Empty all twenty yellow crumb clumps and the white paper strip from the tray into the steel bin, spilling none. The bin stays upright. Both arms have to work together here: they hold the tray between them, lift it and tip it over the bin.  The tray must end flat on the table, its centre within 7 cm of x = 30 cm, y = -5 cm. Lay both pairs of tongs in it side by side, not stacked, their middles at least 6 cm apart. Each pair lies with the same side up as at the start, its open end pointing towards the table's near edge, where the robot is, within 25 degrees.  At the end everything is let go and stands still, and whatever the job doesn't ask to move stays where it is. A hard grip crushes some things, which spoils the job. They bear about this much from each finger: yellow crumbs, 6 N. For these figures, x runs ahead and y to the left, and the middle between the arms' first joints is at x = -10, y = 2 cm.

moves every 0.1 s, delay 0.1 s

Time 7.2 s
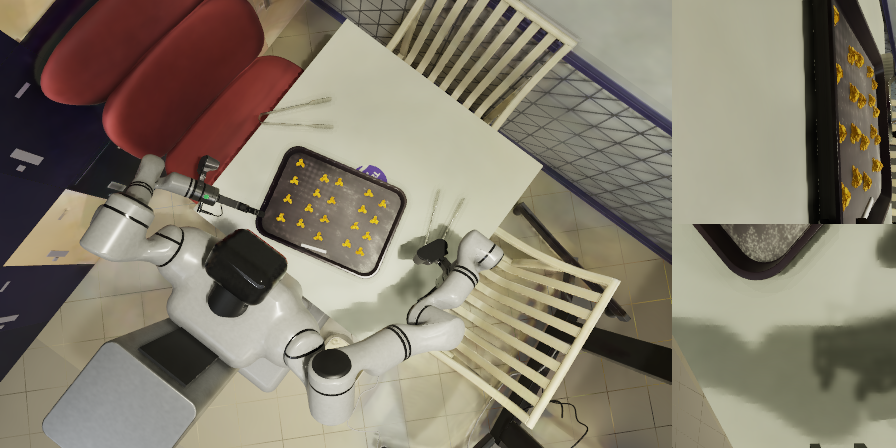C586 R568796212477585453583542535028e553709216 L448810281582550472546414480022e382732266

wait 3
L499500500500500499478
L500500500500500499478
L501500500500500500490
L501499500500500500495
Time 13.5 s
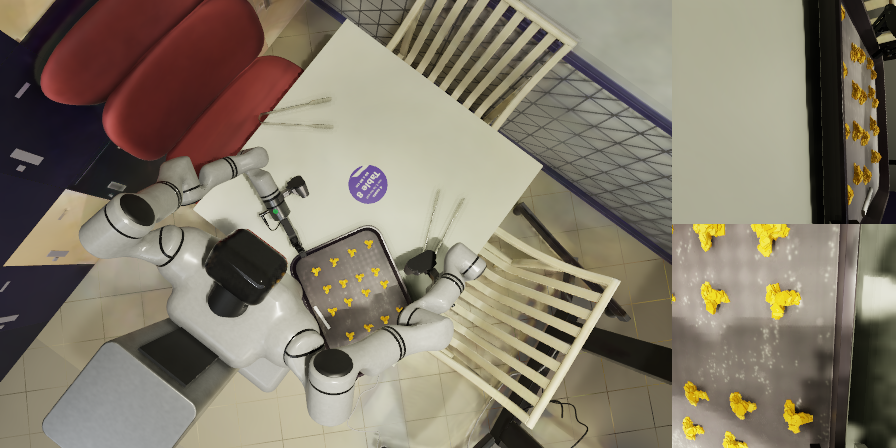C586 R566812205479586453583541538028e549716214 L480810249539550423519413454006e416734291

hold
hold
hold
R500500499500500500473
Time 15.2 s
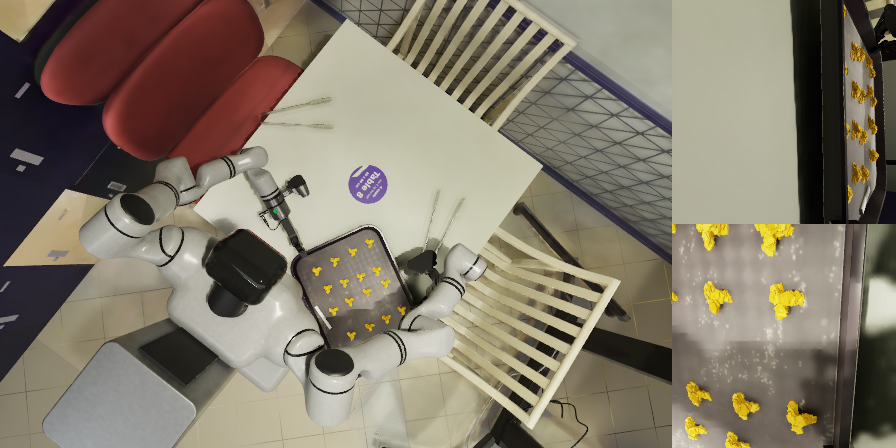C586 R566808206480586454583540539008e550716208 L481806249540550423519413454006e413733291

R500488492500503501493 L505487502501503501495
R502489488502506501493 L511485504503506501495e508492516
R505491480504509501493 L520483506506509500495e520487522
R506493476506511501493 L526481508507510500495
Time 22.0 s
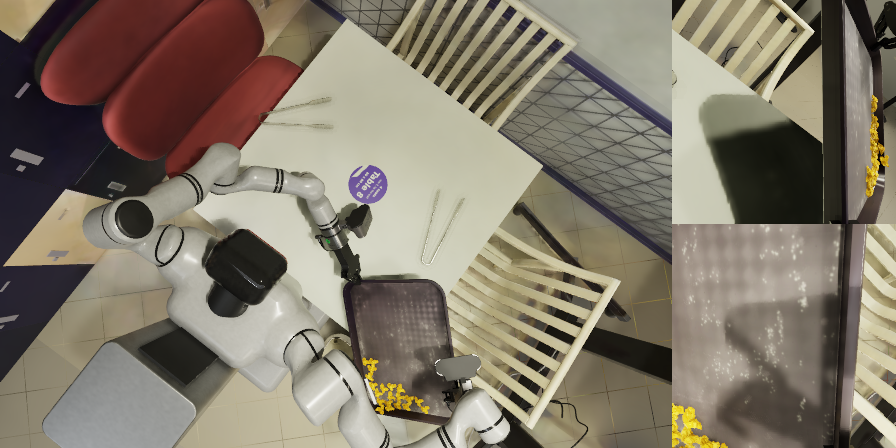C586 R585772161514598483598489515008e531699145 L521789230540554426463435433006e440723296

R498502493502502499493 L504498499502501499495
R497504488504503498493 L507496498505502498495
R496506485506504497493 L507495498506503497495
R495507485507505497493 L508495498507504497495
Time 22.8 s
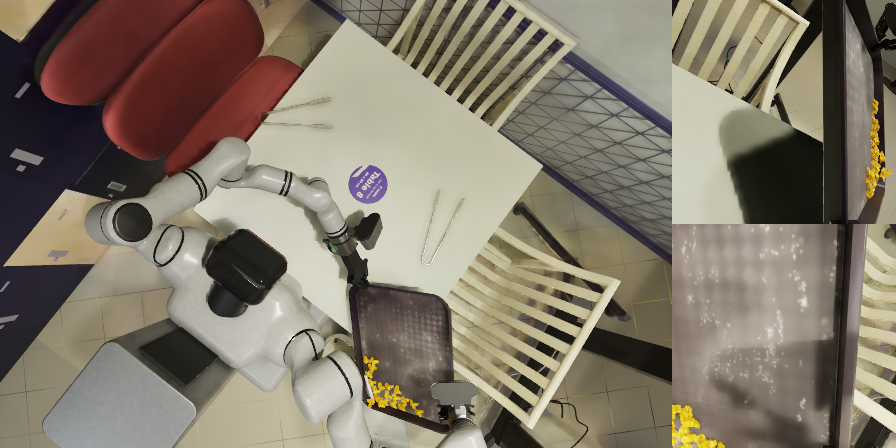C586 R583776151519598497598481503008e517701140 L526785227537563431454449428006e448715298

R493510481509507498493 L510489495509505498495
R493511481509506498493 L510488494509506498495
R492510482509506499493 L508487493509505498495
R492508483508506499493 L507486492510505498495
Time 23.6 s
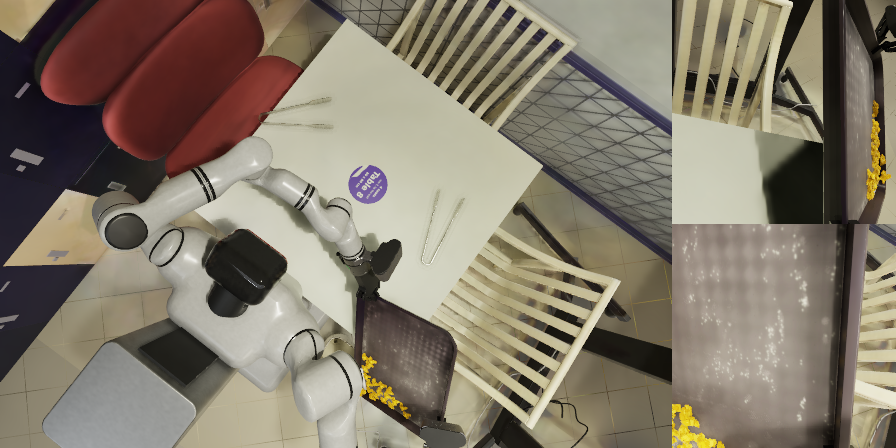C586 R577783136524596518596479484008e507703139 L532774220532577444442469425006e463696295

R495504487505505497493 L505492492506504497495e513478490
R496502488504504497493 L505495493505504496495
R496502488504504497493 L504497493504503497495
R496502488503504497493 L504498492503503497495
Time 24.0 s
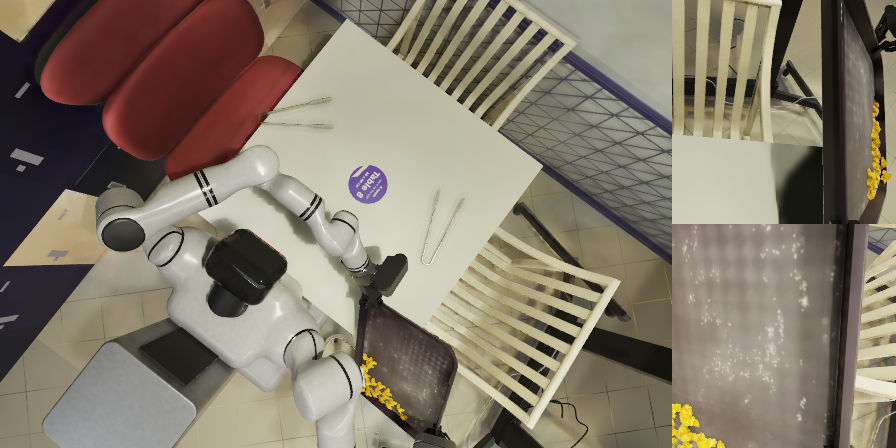C586 R574785131528593523595477478008e506704139 L534771217532579448437476426006e467689291

R496502488502504496493 L504499493503503497495
R496502488502504496493 L504499493503503497495
R495501488503504496493 L504499493503504497495
R495501488502504496493 L504498493502504497495
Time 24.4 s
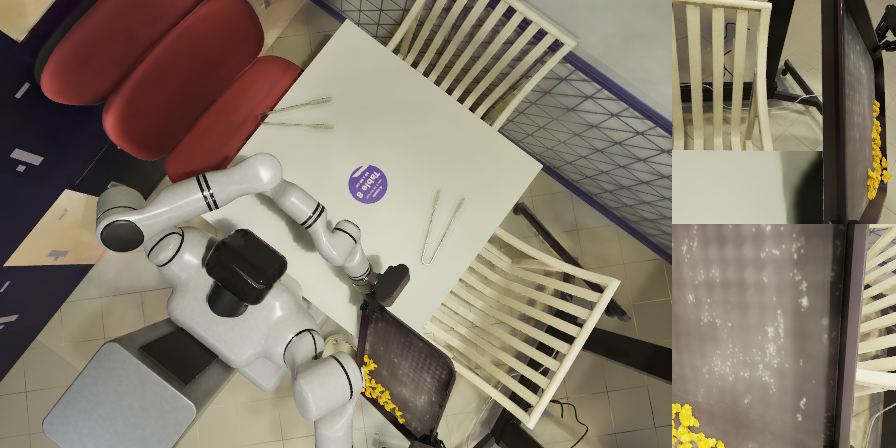C586 R572786127533591525592474472008e504704139 L535771213532580449432482429006e469687288

R494499489502504497493 L503498494502503497495
R494498489502504496493 L503497494502503497495e504489494
R494496489502505496493 L503496494502504496495e504488495
R493496490502505496493 L504495496502504496495
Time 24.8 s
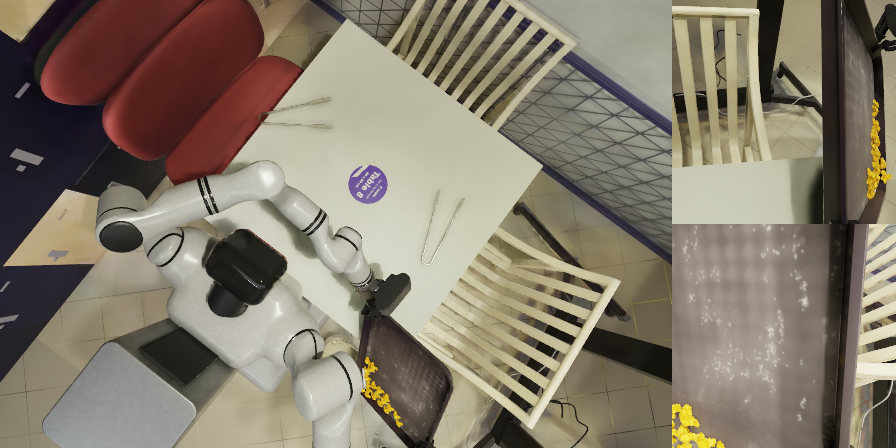C586 R569785122538589525590471467008e501704139 L536770210533579449428487432006e470686286

R493495490501504496493 L504495495502504496495
R493495489501505496493 L503495495502503496495
R493495489501505495493 L503495494501504496495
R492496489502505496493 L504495494501504496495
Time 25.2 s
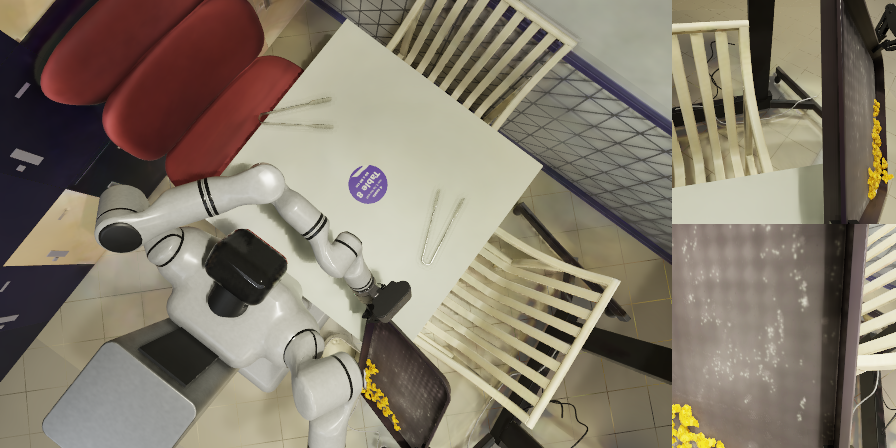C586 R566783118545586524586466461008e498704140 L537768208535579449423493436006e471684284

R492496488502505496493 L504496493501504497495
R492495487501505496493 L505496493502504496495
R492495487501505495493 L504496493502504496495e503493493
R491495487501505495493 L504496492501504496495
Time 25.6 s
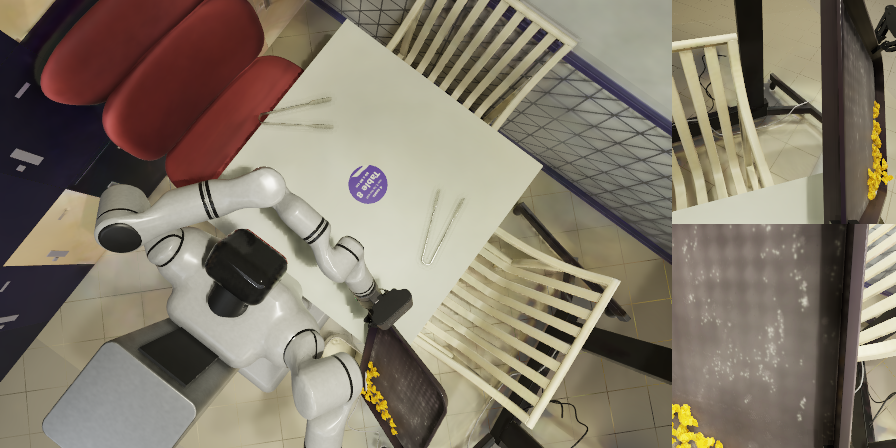C586 R562782114550583523581463455008e495704140 L538766204535578448419498441006e472684282

R491495488501505496493 L505494493501504496495
R491494489501505496493 L505494494501504496495
R490494490501505496493 L503494494501504496495
R490493490501505495493 L503495495501504496495
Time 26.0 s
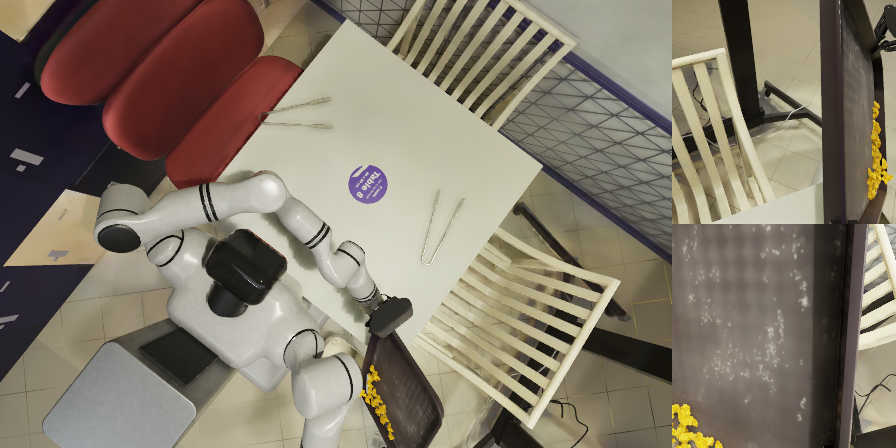C586 R558780109556580521577460450008e492703140 L539764201536577447416503446006e472683280

R490492491500505495493 L503494496501504496495
R490491492500505495493 L503493497500504496495
R489491492500505495493 L502493497500504496495
R489490492500505496493 L502493496500504496495e501492500
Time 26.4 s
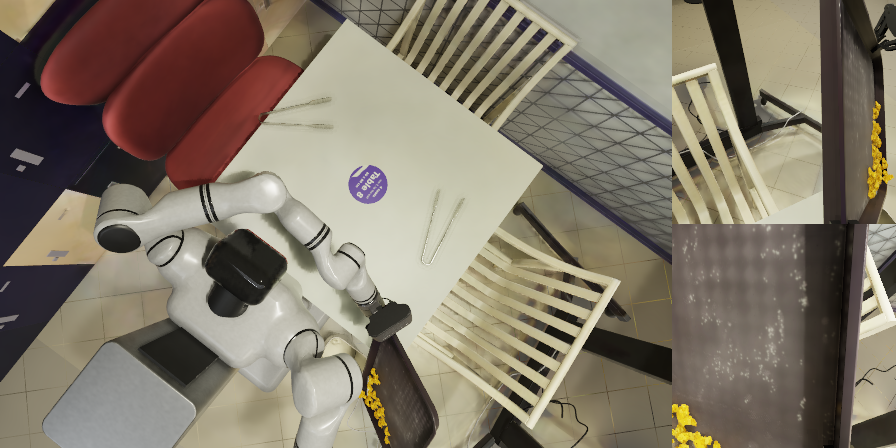C586 R554777106562577517571456445008e487704141 L540762199537575445413507452006e472682280

R489489492500505495493 L503492496500504495495e501492500
R490489493500505495493 L503491497500504495495
R488491493500506495493 L502493497500504496495
R488491493500506495493 L502494497499504496495
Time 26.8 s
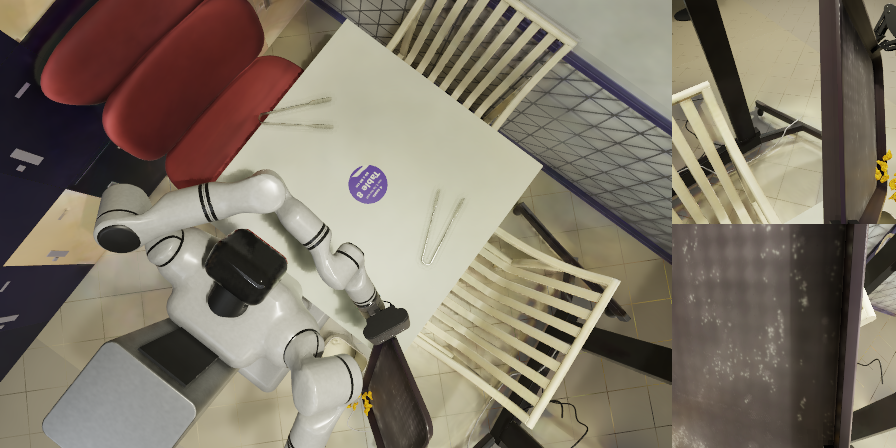C586 R549774104567573513564452440008e482704143 L540759197538573442410513458006e472681281

R486491493499506495493 L501494496499504495495
R486490493499506494493 L501494496499504495495
R485490493499506494493 L502493496500505495495
R485490493499506494493 L501494496499505496495
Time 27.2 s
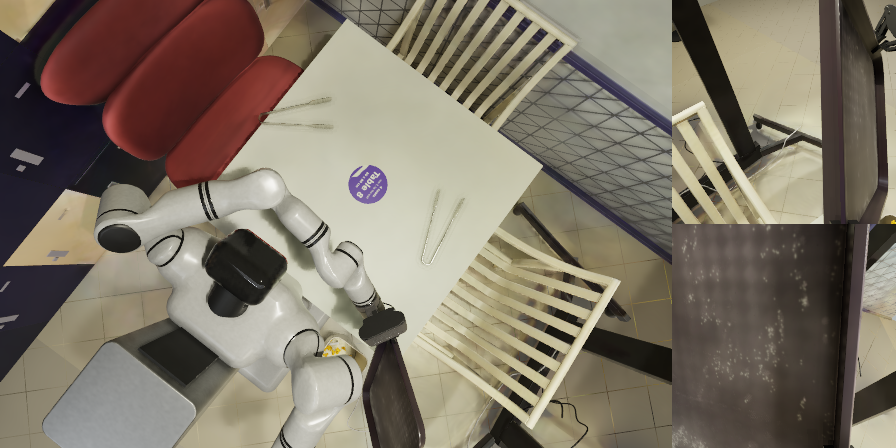C586 R543771101572569507556448436008e476705147 L540756195538570439409519464006e472682282

R485489494499505494493 L501494496499504496495
R485489494499505495493 L500494497499504496495e500497502
R485488495499506495493 L501492497499505495495e500497502
R485488496499506494493 L502491497499504495495
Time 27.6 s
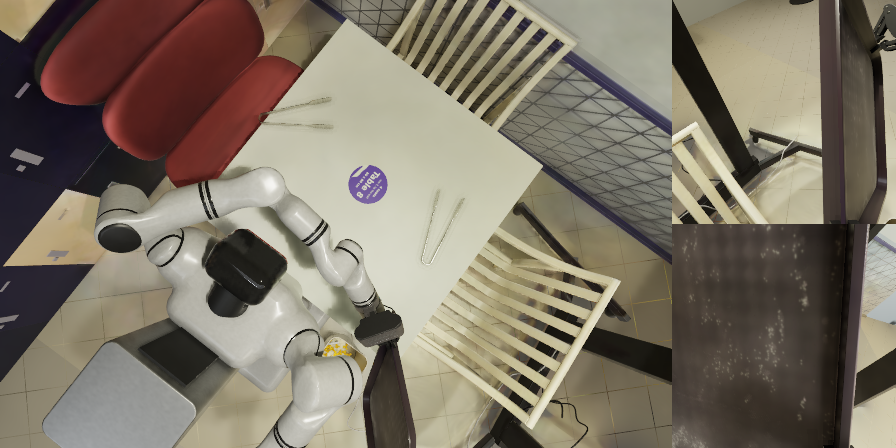C586 R537767099577564501548443433008e471706150 L540754193538567436407524471006e471683283

R486489496499505495493 L502492497499504496495
R489490497499504495493 L501492498499503497495
R491491497499504496493 L501494499499502497495
R495494498500503498493 L502496500
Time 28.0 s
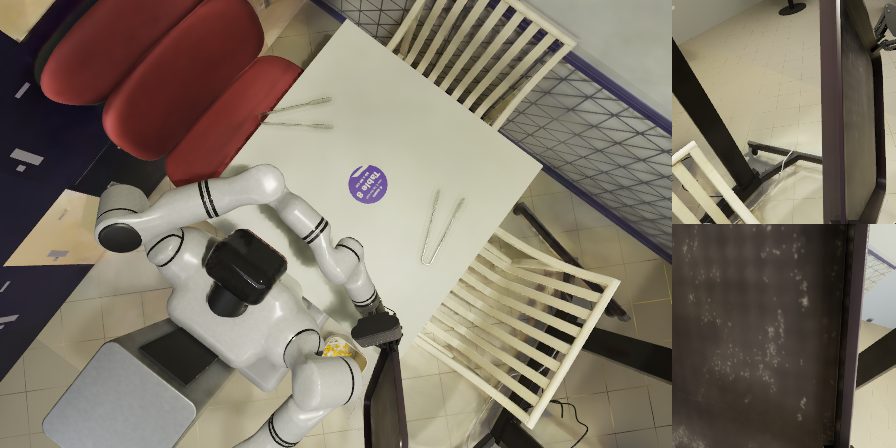C586 R532764098580560496541440431008e467706153 L539752192537564433407528476006e471684283

R496494498500502498493 L503496500499501498495
R496493498499502497493 L502496499
R495494498499502497493 L501496500499501499495
R495493498499502497493 L501496500499502498495
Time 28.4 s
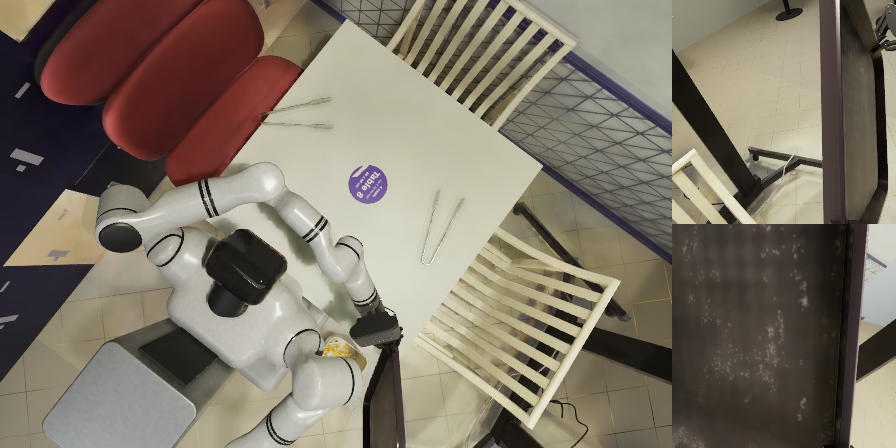C586 R530762098581559494539440430008e465707155 L539750192537563432407530478006e471684284

R495493498499503497493 L502496499e501495500
R495494498499502498493 L502497500499501499495e501493500
R498496498 L503496500
R501496498 L503498501
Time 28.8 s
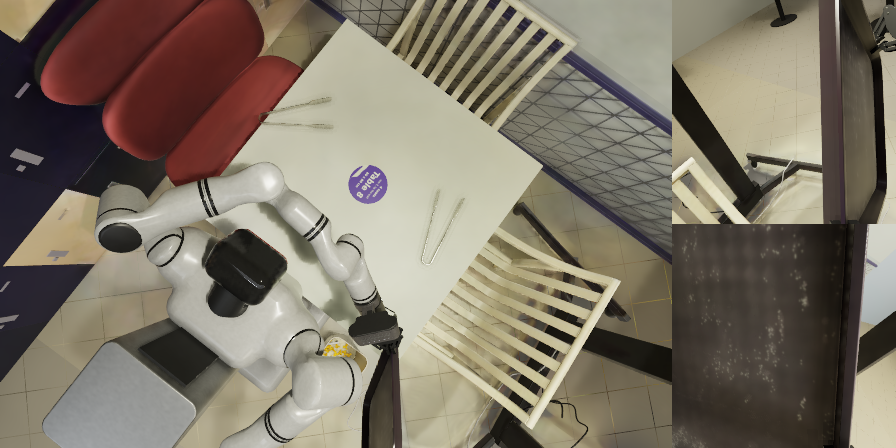C586 R528761098582557492536439430008e464707156 L539749191536562430407531480006e471684284

R502496499 L503499501
R501497499 L503499501
R501497499 L502499501
R501497499 L502499501
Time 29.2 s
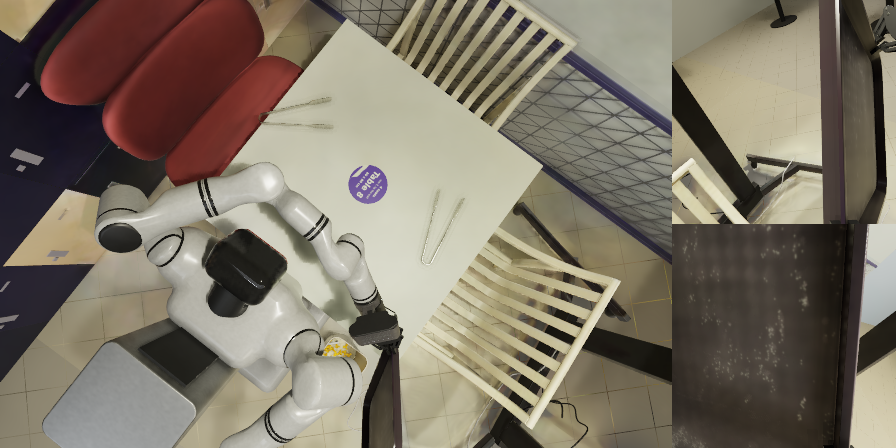C586 R528761098582557492536439430008e464707156 L539749191536562430407531480006e471683284

R501498499 L502499501
R500499498
hold
hold
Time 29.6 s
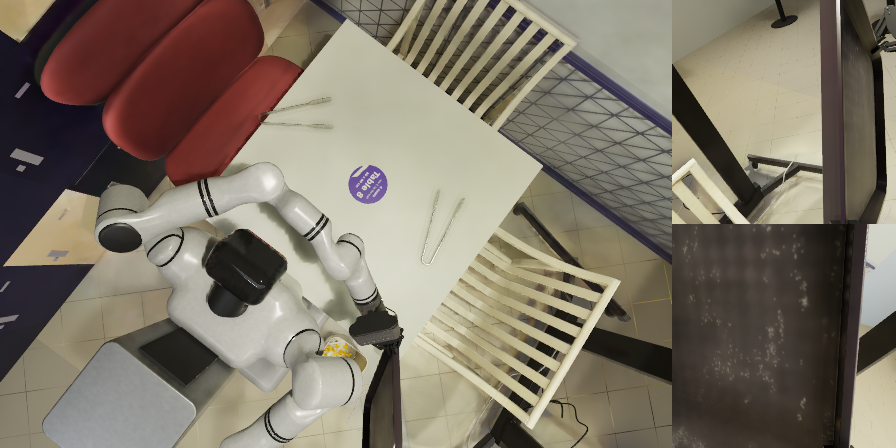C586 R528761098582557492536438430008e464707156 L540749191536562430407531479006e471683284

hold
R508501502500498501493 L501501504501497501495
R515502505500496503493 L501503508501494503495
R525505510501492506493 L501504513501492505494
R531507513501490508493 L500506516501491507494
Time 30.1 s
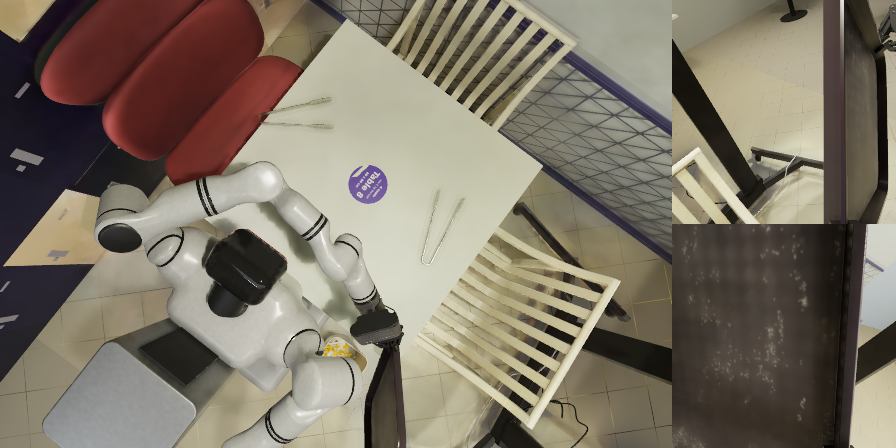C586 R533762100580560497543440432008e466707155 L540750194539564434408526472006e471680285

R530506512500491507493 L501505515501492506494
R528507513499491508493 L500505514501492507494
R529508515499490509493 L498506514501491509494
R529506514499490508493 L499504513501492508494
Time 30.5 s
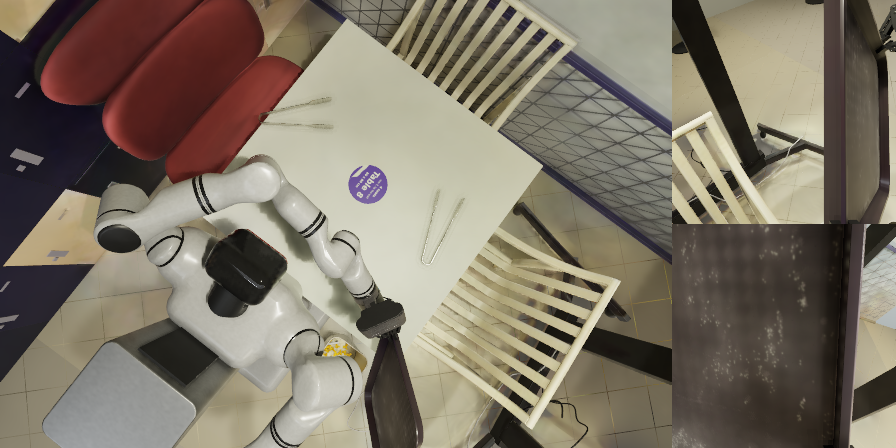C586 R546764106572569508558446439008e471705150 L540752201540569439410516459006e471675285

R528507515500490509493 L498504513500492508494
R529509517499489510493 L497505514500491509494
R527507516499490509493 L498505513500492509494
R526507516498490509493 L497505512500492509494
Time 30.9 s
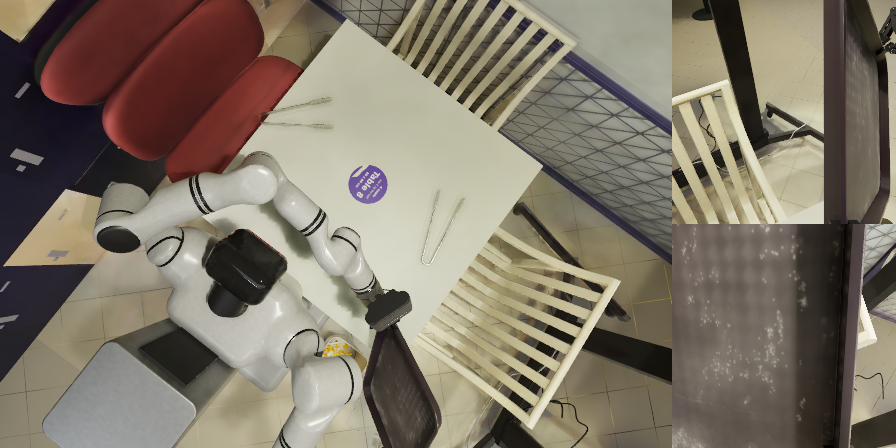C586 R557767113561577517572454448008e479703144 L540754206539573444415506448006e471670285

R527508519498490510493 L496506513500491510494
R525507518498490509493 L497505513500492509494
R524506519497490508493 L496505513499492509494
R523507522497490509493 L495506515498492510494
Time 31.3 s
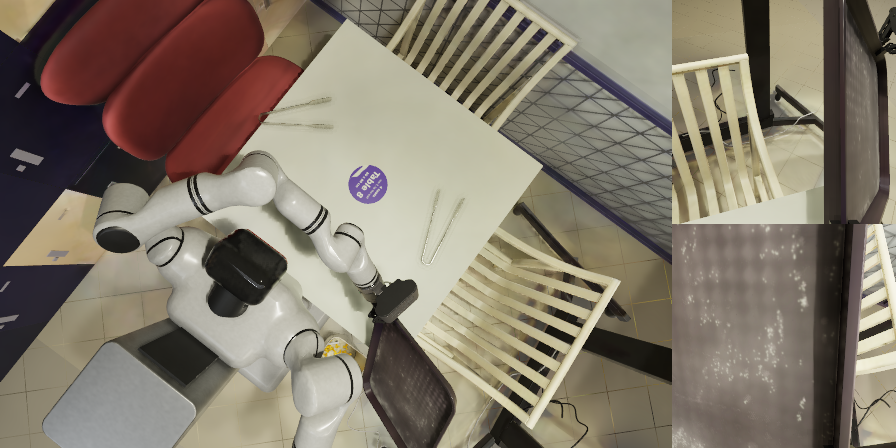C586 R567769121549584523583463459008e490701140 L540755211537577448423494437006e471669285

R522506522497490509493 L496506514498492509494
R520505524496490509493 L493506515498492509494
R518505527496490510493 L491505518497492510494
R517505527497490509493 L491504518497492510494e496506513
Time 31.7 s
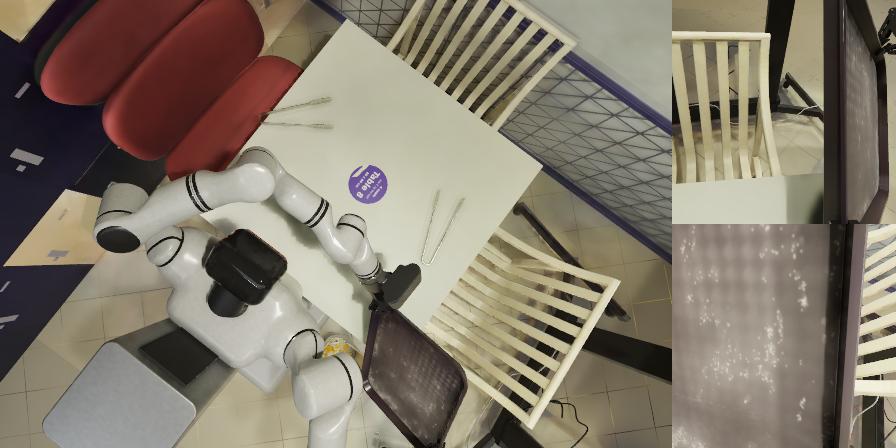C586 R576771131534591524592473471008e502699137 L539756218534579449433483428006e470669288

R515505528496490509493 L489505518497492510494
R513506531495490510493 L487506519497492510494
R512505529495490509493 L487505518496492509494
R509504529495489508493 L484507517495492509494
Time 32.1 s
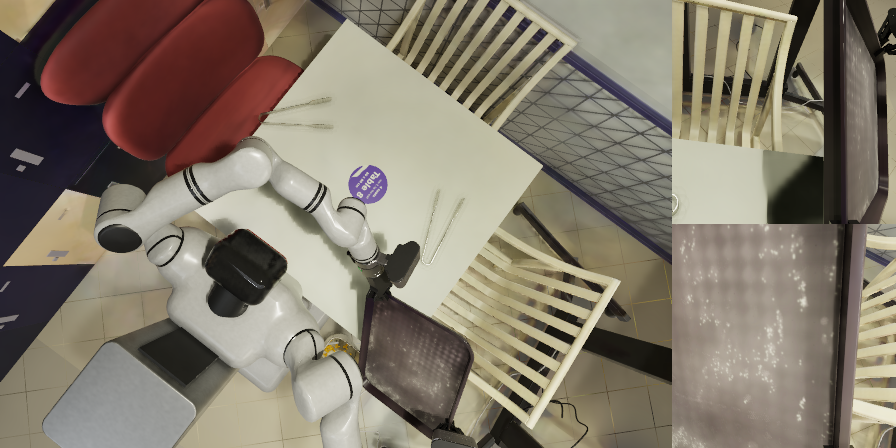C586 R581773144520595523597484484008e515698138 L536757226531581449445471421006e467670293

R507504532494489509493 L481508518494491510494
R506503529494490508493 L482507516495492509494
R504503529493490507493 L479509515494492508494e485512524
R500505532492489507493 L473512515493491508494e480516529
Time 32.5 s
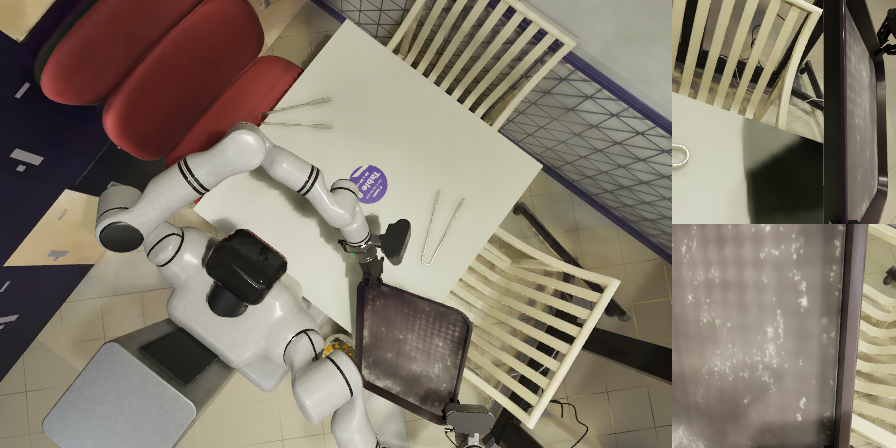C586 R584775156506598517600494498008e526697142 L529760233528580447460459418006e463672301

R500504529494490506493 L475511513494492506494
R497505528494491505493 L475511512494493506494
R493508530493491506493 L471513514493492506494
R492509533493489506493 L468514515493491507494
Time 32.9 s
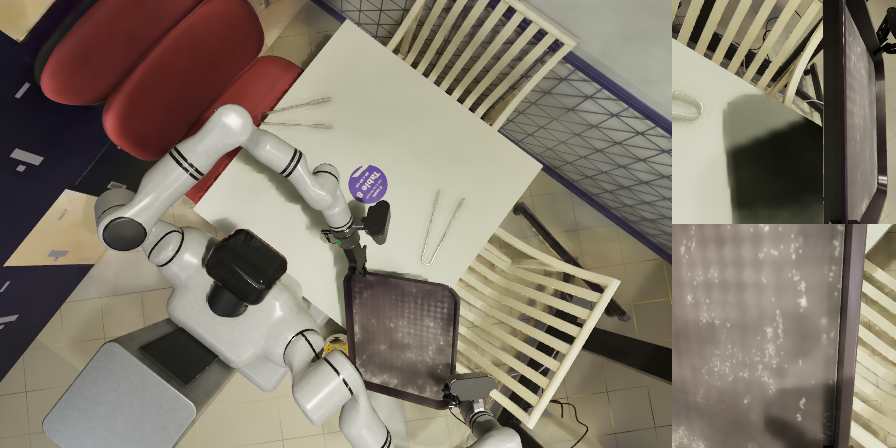C586 R582778169497600508599503511008e535699147 L519765239529577443474449418006e455676310

R495505520496493503493 L480508508496495504494
R494506519496494503493 L480509507496496504494e479517514
R488511523493493505493 L472512508494494505494e471523518
R488512531493491506493 L467516512493492506494
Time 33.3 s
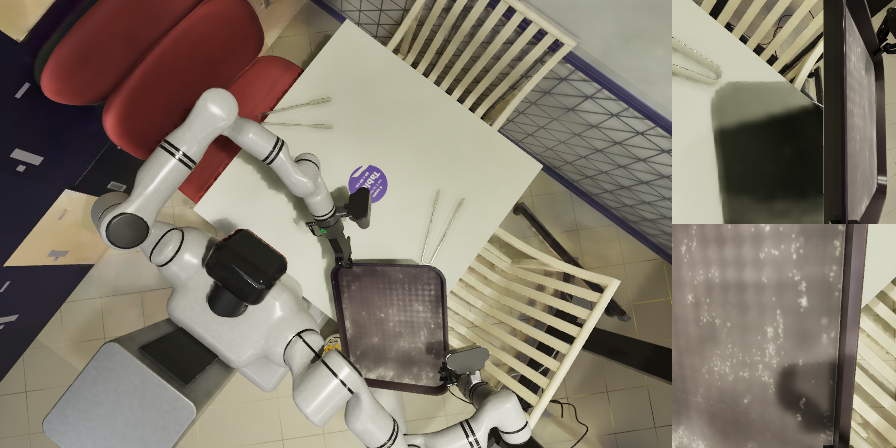C586 R579781179491600501597509520008e541701153 L511769244530575441485443420006e445681317

R493507519496494504493 L479510506495495504494
R492509518495494503493 L480511505495496504494
R487514520491493505493 L472515504493495505494
R486516528491491506493 L467519506491493507494e462530507
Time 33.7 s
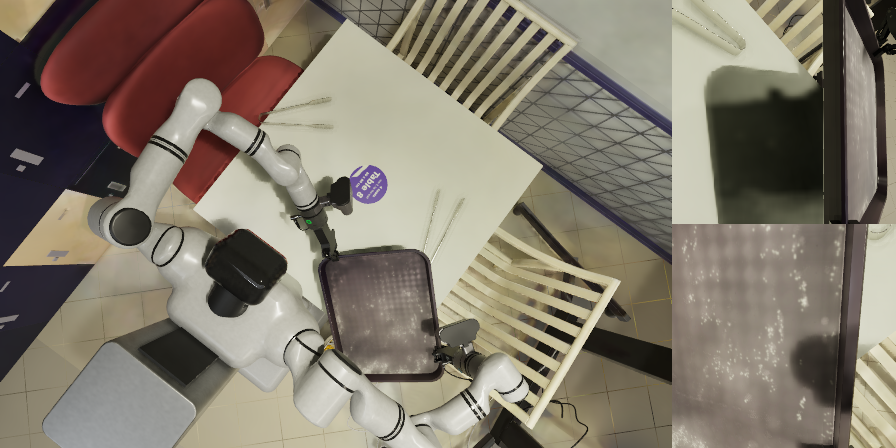C586 R575787190484598490594518529008e548706165 L500776249532571437497435424006e432691322

R487517524491491506493 L470522503490493507494e461538501
R488519521490492505493 L471525500489493506495
R488519518490492505493 L473525498489494506494
R491518515490493504493 L477526496489494505495
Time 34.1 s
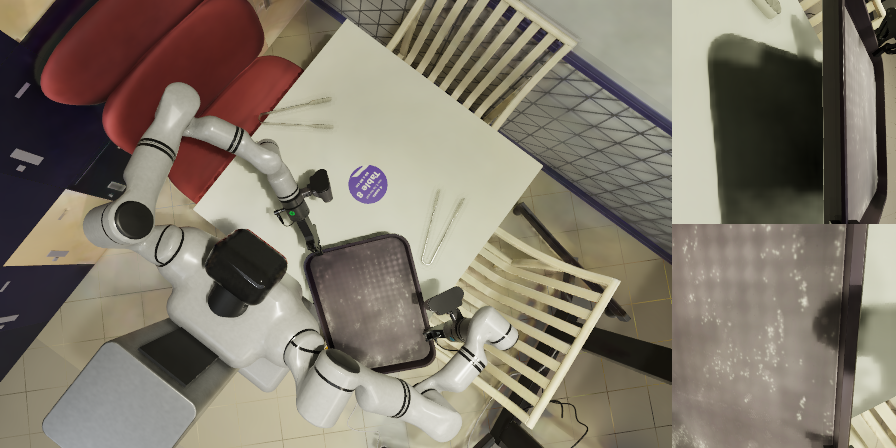C586 R570794198479595478589528535008e552710178 L491785252533566433507427432006e420703321

R492518513489493503493 L479528494489495504495
R493518513489493502493 L480529493488495504494
R496510507493495501493 L487516493492497502494e487525482
R497509505494496500493 L490514491492498502494e492522482
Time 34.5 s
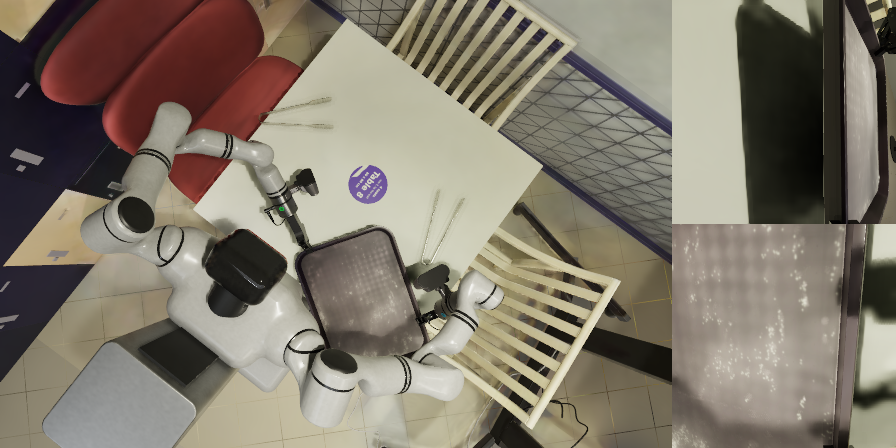C586 R567802203478591465586535537008e553714194 L484797252536558427515419443006e412716313

R497512503492496501493 L490517491492498501494
R497512505492495501493 L490517490492497501494
R499505502494497500494 L494509491494499500494
R500504500495497500493 L496506491494500501494
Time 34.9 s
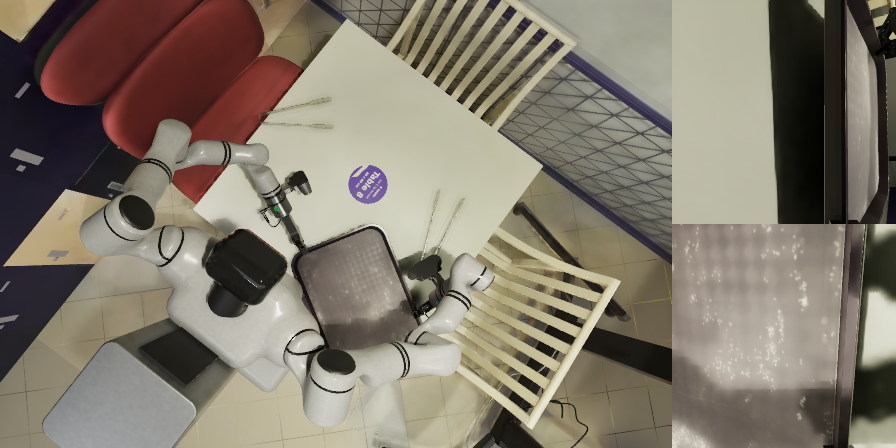C586 R566806205478588458584539538008e552715203 L481804252539554425518416449006e411722308

R500505500495497500493 L496506491494500500494
R500503501496497500493 L497504491495500500494
R501503499497498500493 L499502491497500500494
R502504497 L500502492
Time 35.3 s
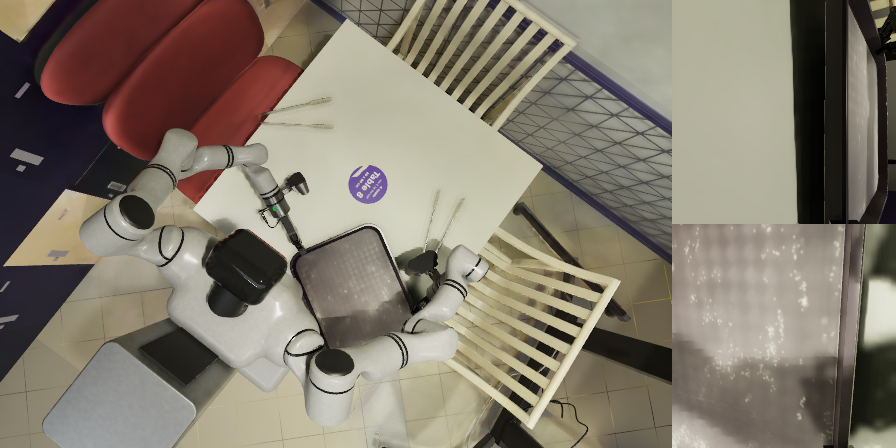C586 R565809206479586454583541538008e551715209 L480807251539551424520414453006e414725304

R501505497 L500502494
R501503497 L500501494
R502503497 L501501494
R502505498 L501502494
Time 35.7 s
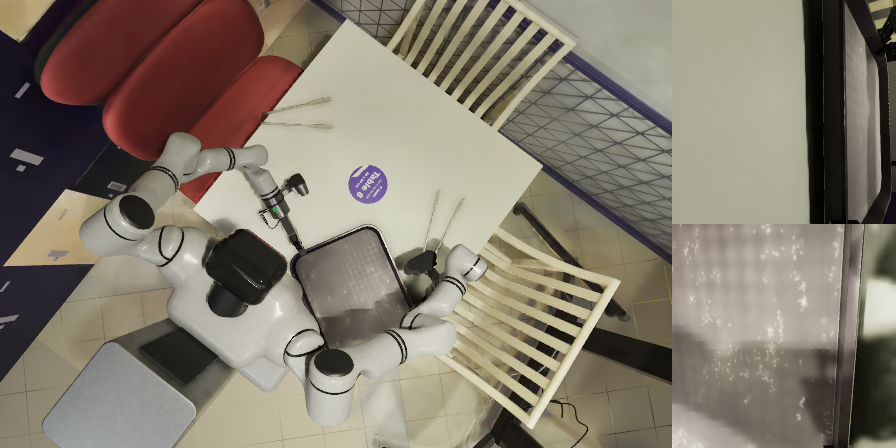C586 R565811206478586454583541537008e550715211 L480810251539551424520414453006e415727302

R502503498 L501500494
R502499499 L501498494
R502498499 L501498495
R502498498 L501498495
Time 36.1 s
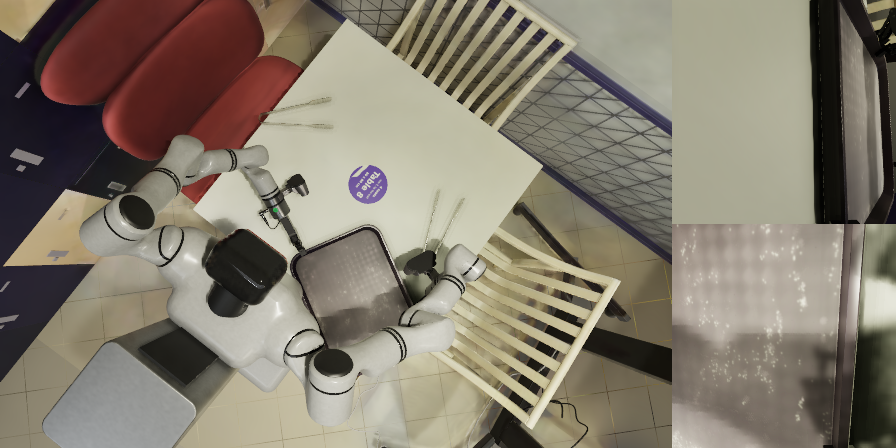C586 R565812205478586454583541537008e550715213 L480810250539551423520414454006e417727301

R502499498 L501497495
R501499499 L500498496
L500498496
L500498497
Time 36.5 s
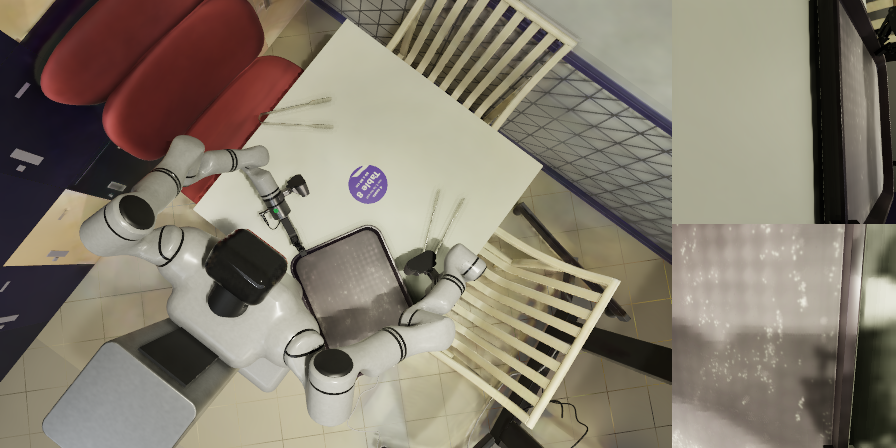C586 R566812205479586453583541537008e550715213 L480810250539550423520414453006e417727301

L500498497
L500498498
L500499499
L500499499
hold
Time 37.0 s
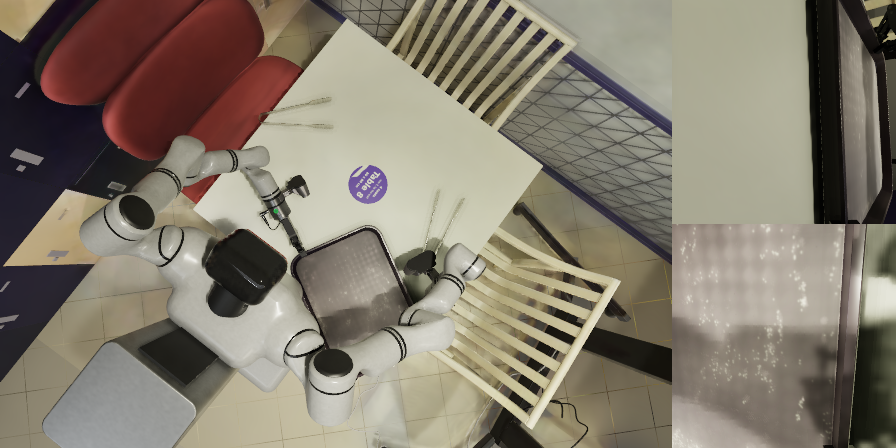C586 R566812205479586453583541538008e550715213 L480810250539550423519414453006e417727301

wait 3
R500500500500500500523
R500500500500500500523
R500500500500500500518
hold
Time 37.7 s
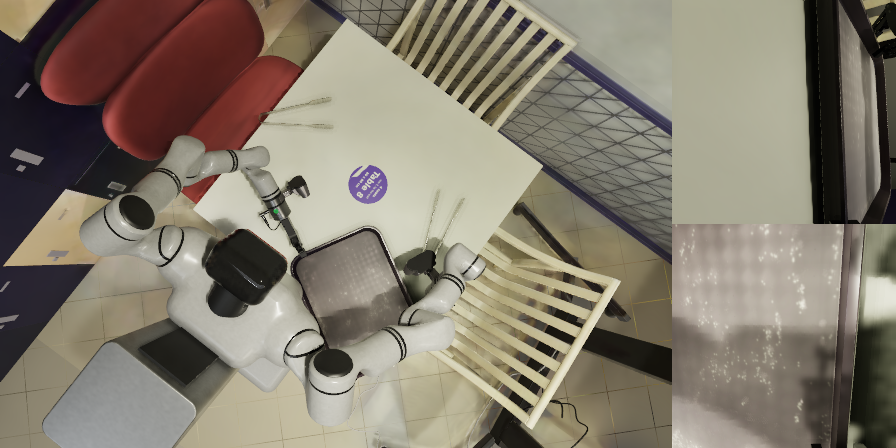C586 R566812205479586453583541538029e550715213 L480810249539550423519413453006e417727301

hold
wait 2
R501497501
R501494503
R503486507
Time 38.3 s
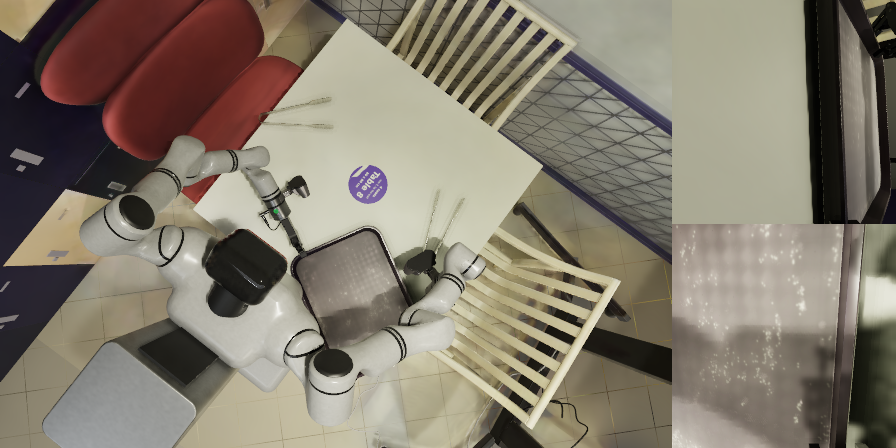C586 R566811206480586453583541538030e550714213 L480810249539550423519413453006e417727301

R505479510
R507477521503505497500
R507478527506510495500
R506483519505508496500
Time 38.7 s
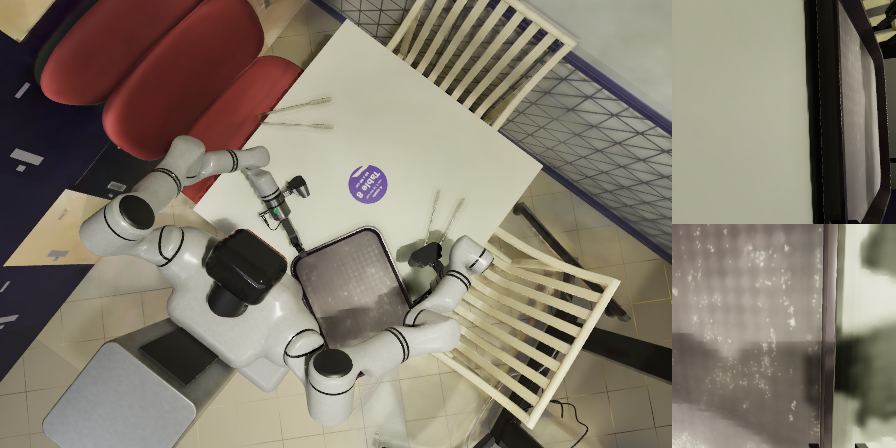C586 R568802215480589458587536534030e553712213 L480810249539550423519413453006e417727301

R506487519504508496500 L497500503
R506488527505510495500 L493500506500498500495
R506488529505508495500 L492500507
R506490529505507496500 L488501511501495500495
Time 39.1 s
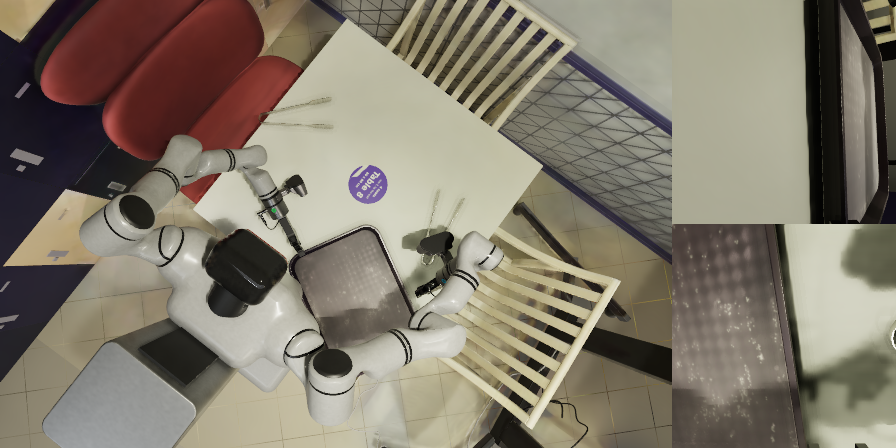C586 R570798225481592467593528525030e554709213 L478810251540549423520413455006e413727302

R506492532505509496500 L484500515501493500495
R506493531505508496500 L482502517501493501495
R506494532506508495500 L483503520501492500495
R506495534506509495500 L482502522500491500495
